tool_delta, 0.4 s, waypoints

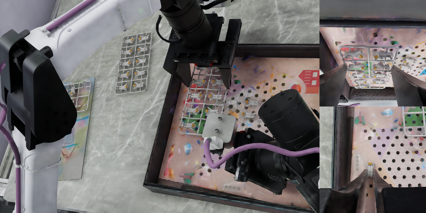R -140 686 227, -82 53 23, 28 1 96, 10. L -186 666 408, 0 100 -2, 96 -1 -27, 76. Camera 718, -35 82 45, 92 39 0

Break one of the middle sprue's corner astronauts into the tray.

R502502501499500498490 L500500500500500500460
